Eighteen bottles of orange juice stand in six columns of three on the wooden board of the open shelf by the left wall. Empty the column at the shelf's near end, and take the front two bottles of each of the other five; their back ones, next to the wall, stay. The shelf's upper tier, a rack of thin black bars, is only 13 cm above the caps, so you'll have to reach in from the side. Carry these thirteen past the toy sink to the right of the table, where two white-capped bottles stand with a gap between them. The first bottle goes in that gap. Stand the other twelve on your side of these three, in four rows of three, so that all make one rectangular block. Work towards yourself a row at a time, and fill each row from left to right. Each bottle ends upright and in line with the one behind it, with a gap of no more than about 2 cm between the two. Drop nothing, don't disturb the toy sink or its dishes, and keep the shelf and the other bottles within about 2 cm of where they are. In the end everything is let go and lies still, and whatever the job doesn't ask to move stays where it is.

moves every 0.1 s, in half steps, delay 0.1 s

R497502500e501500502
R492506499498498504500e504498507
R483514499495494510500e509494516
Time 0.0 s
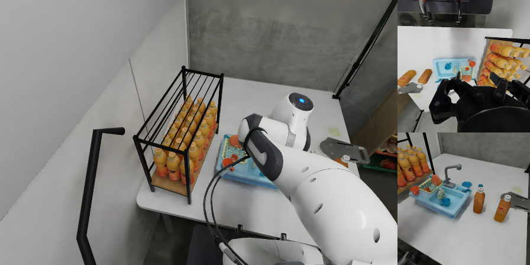C549 R553684378486597521404481521087e547589250

R469522497491490518500e515490530
R456530495489484525500e521486543
R446536495487480532500e525482557
R438538498484476537500e528480570
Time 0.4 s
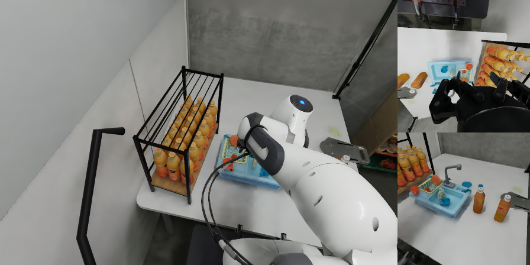C549 R548688377476596517405473517087e549588254

R429538500484474543500e530480585
R423538505485472547500e529480599
R418538512489472552500e525482610
R416538516493474553500e520486619
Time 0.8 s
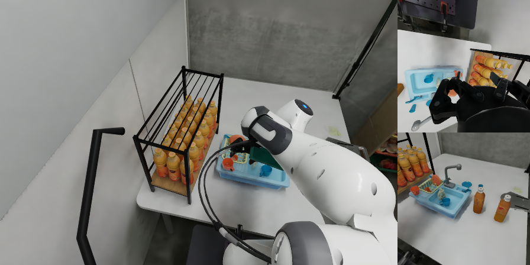C549 R535695376450587504414450507087e553585267

R416536524497476555500e515490626
R419534532502478556500e507496633
R423532542508482556500e500504639
R430530554514486554500e489510642
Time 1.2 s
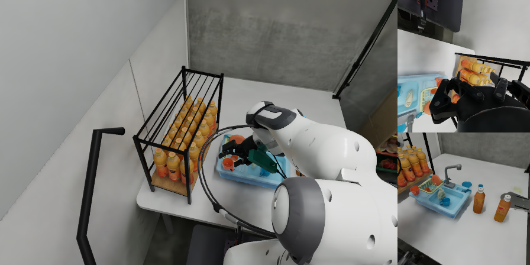C549 R523699378430571499429430500087e554585281

R439532567521492550500e481518645
R449534579527496545500e472526644
R462536592535500541500e464534640
R476540602542506535500e454542638
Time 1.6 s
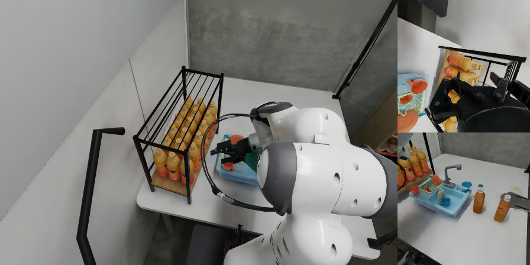C549 R514703387414550505449415489087e551587299

R488546613549508527500e441550631
R500548618555512516500e431556623
R511548622560512507500e427562614
R522546623564514498500e422566603
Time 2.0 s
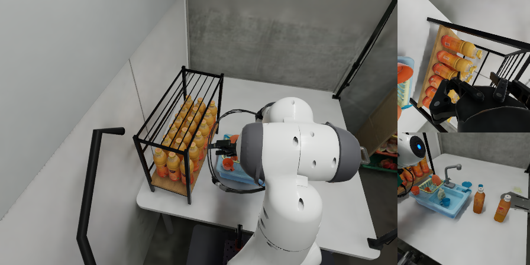C549 R513710406410534526459415467087e542595318

R530542622569514492500e418570592
R535536619571512485500e417574581
R539528614573510478500e416574571
R539520608573508472500e415576561
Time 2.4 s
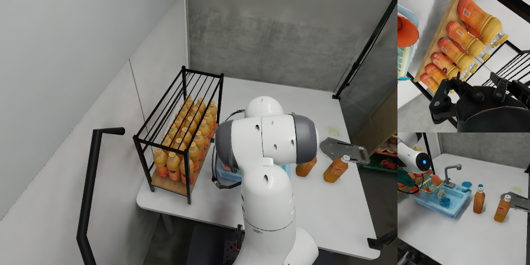C549 R518714423415527544450434444087e532604329

R537510602574508469500e418574551
R533502592571506466500e421572543
R528494583567504467500e428568535
R522488573561502467500e434564527
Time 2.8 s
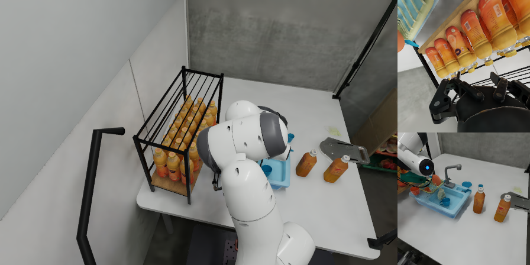C549 R523713437421521557439464429087e522613335

R517484564557500468500e440560522
R514482554551498470500e449552517
R509482542542498475500e456546513
R506484532533498480500e467536510
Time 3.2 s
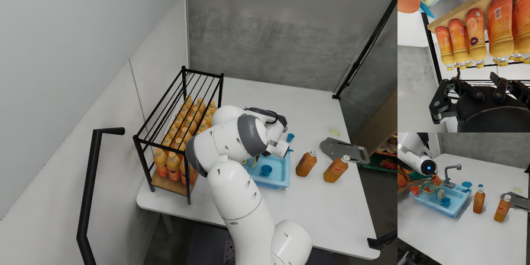C549 R525711444423517562436488424087e516618338

R504488520524498485500e475526505
R502492512516498491500e484516503
R502494506510498494500
R503494503507500496500
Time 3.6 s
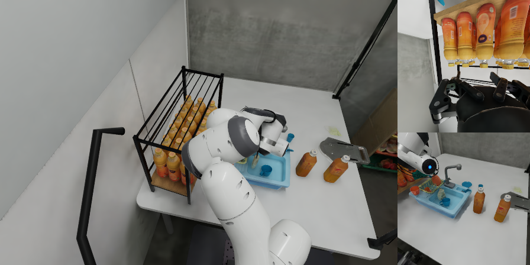C549 R525710447424516562436497423087e513622338

R503494503506500498500
R501492502506500498500
R500494500
hold
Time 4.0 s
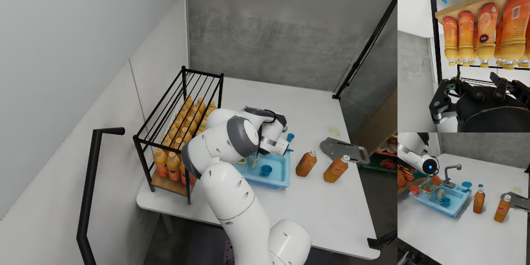C549 R525710447424516563436499423087e513622339

hold
hold
hold
hold
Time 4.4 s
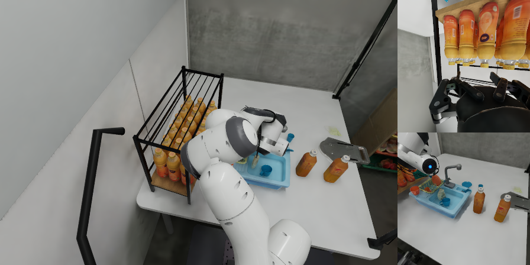C549 R525710447424516563436500423087e512623339

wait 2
R485506523501492502464
R469514547501486502464
R465518558500484500467
R458524572498480501476
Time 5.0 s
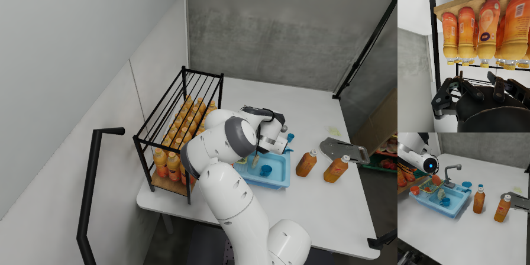C549 R522710450421515560440502420066e512625340

R461524575495480504485
R464522572495482504494
R475518558495486504500
R478514548495490504500
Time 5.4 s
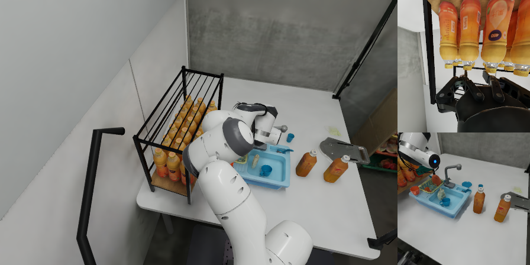C549 R515712459416516552447503415051e513632345

R478510539494492505500
R477508535494494505500
R480506532494496505500
R485506531494498505500
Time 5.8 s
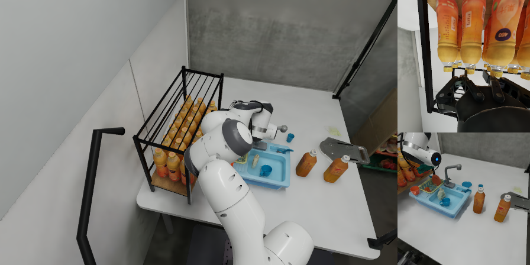C549 R511712462414516549451503413051e513635347

R487506532494500505500
R489506530495500504500
R489508530495500504500
R490508529494500502500
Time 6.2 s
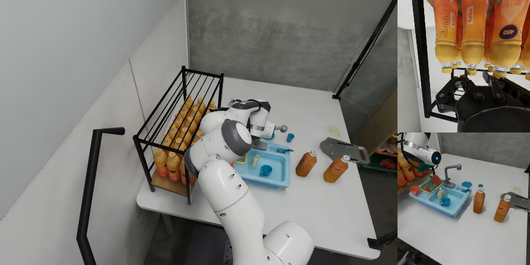C549 R509712464413515548452503412051e513637347

R495508525493502504500
R498508523493502504500
R501508520494504502500
R503508519494504502500
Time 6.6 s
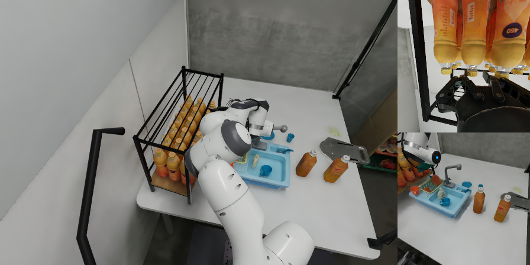C549 R508712465413515547453503412051e514638348

R503508519494504502500
R503506519494504502500
R503504516495502504500
R503502510
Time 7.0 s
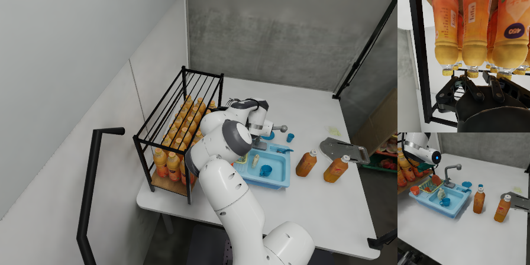C549 R508713466413515548452501412051e514638348

R504502505
hold
hold
R497502497
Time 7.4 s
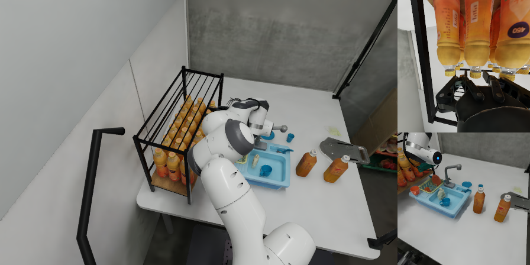C549 R509713468413514548451500413051e516638349

R497502497
R499502496
R499502496
hold
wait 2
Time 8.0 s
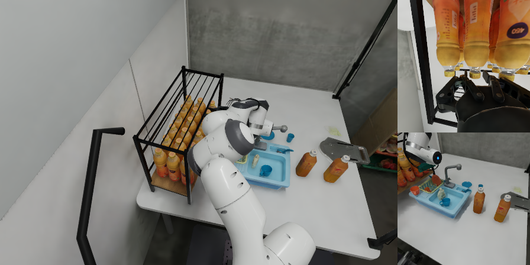C549 R509713467413515548452499412051e516638349

hold
R499500498502500499460
R499500498502500499460
R499500498502500499460
R499500498502500499461
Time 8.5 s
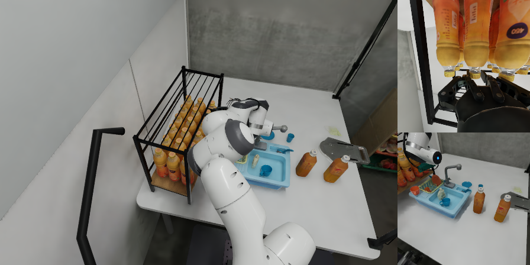C549 R509713467413515548452499412032e516638349

R499500498500500500467
R499500498500500500468
R499500498500500500468
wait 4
R499484498
R499468498
R500468497
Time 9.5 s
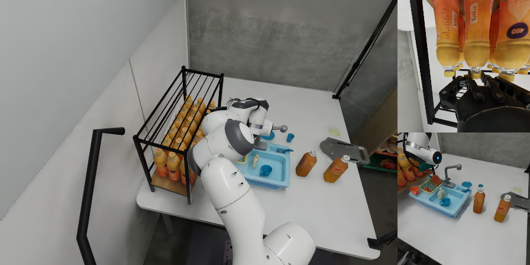C549 R509713467413515547452500412032e515638349

R502468499
R506468500
R506468500
R507468502
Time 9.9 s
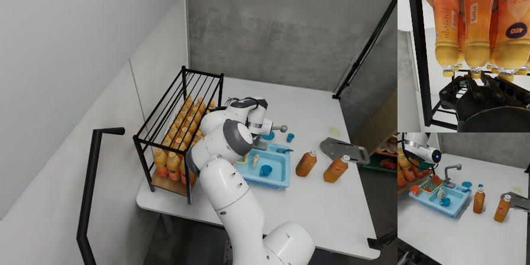C549 R508713467413517547453500412032e515638348

R506468500
R504468502
R501470502
R498474501
R497482500
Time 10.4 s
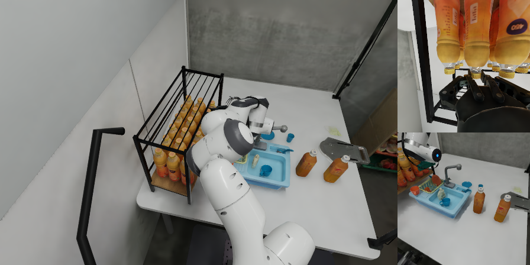C549 R509710467414516548452500412032e515637348

R497492497
hold
R497504497
R499504498
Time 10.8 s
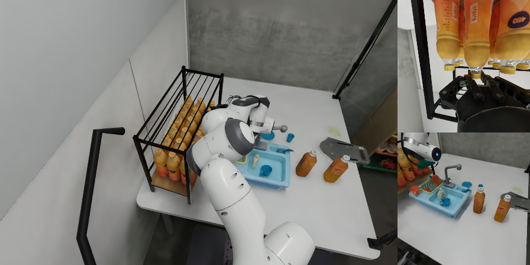C549 R509709467414515548451499413032e515635347

hold
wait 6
R520466493502502499490
R540432482
R568400466502508499490
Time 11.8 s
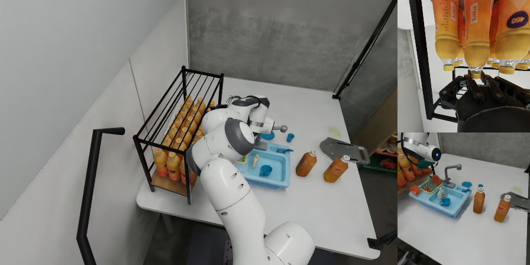C549 R510708466413515547452500412032e515633347

R586376453500514500490
R587392442498516501490
R579414436497516503490
R571440435498514504490
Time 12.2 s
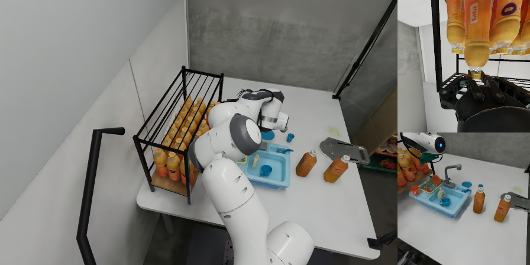C549 R526692460417516553446501416032e518624342

R542464451498510504490
R544476453498510501490
R548482452502510499490
R561482446503510497490
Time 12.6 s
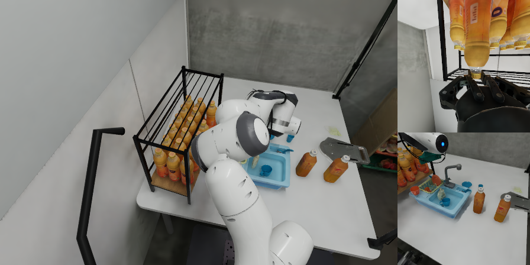C549 R535691453419516557442498418032e520619340

R552480456504508499490
R556480455504510499490
R561482454506510498490
R570484449506512498490
